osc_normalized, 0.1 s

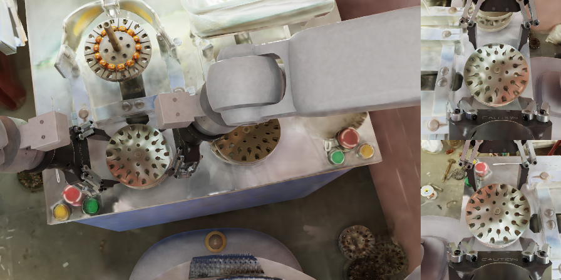R 299 86 62, -5 43 -90, 99 13 0, 79. L 288 178 61, 6 -43 -90, -99 -15 1, 79. Camera 126 13 836, 24 -1 -97, -6 -100 0

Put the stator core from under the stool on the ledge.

[-0.008, 0.002, -0.049, 0.000, 0.000, 0.000, -0.49, -0.011, -0.001, -0.049, -0.002, 0.011, 0.000, -0.50]
